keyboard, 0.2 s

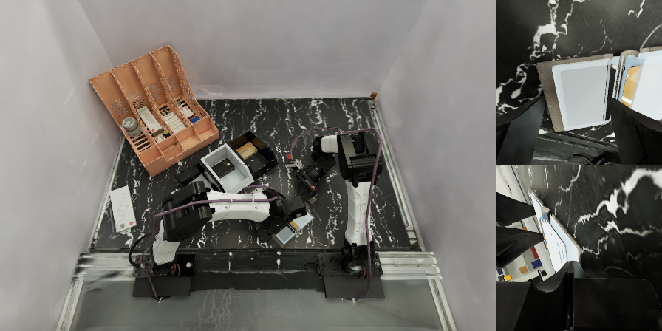R 172 949 409, -70 51 -50, 40 86 31, 0. L 81 940 307, 0 96 28, 78 -17 61, 71. Camera 962, -2 86 51, 100 2 0

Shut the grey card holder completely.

L> x1
